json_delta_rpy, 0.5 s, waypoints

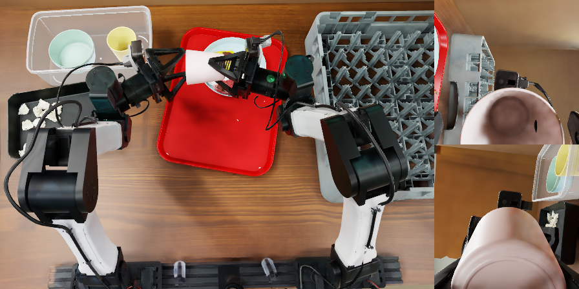R 437 20 195, 30 95 3, 10 0 -100, 64. L 452 95 190, 52 -85 -1, 2 1 100, 93. Camera 17 27 914, 32 -1 -95, -3 -100 0

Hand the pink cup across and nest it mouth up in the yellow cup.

{"right": {"position": {"x": 0.1, "y": -0.2, "z": 0.0}, "rotation": {"roll": -0.3, "pitch": -0.2, "yaw": 0.0}, "grip": 0.25}, "left": {"position": {"x": -8.3, "y": -18.6, "z": 2.2}, "rotation": {"roll": 1.1, "pitch": 1.3, "yaw": -3.7}}}
